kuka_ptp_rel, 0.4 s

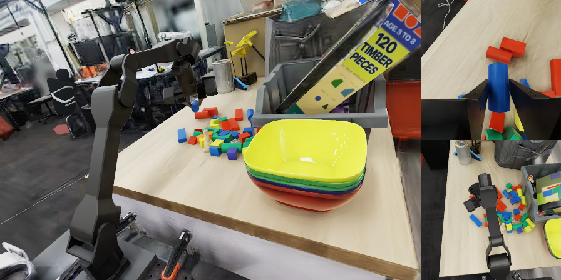R joints 3 129 126 -58 -15 -23, 543 73 94, 46 27 -85, 50 -87 -1, 25. Camera -112 -412 353, 73 51 -46, 46 -86 -21

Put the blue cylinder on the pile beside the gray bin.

PTP_REL {A1 -2.75, A2 -0.04, A3 0.05, A4 -0.48, A5 -1.07, A6 -1.22}
GRIP(15.3)
